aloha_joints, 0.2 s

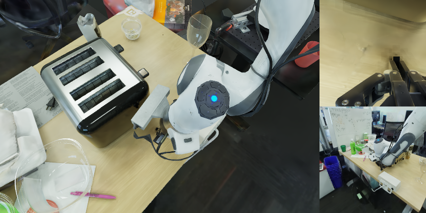R joints 14 55 -7 -93 -21 147 -80, 681 43 18, 9 -30 -95, -96 -29 0, 9. Camera 831 204 632, -30 -34 -89, -75 66 1
[0.249, 0.957, -0.128, -1.615, -0.363, 2.562, -1.402, 0.11]

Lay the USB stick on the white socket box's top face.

[0.249, 0.931, -0.126, -1.629, -0.363, 2.550, -1.406, 0.00]
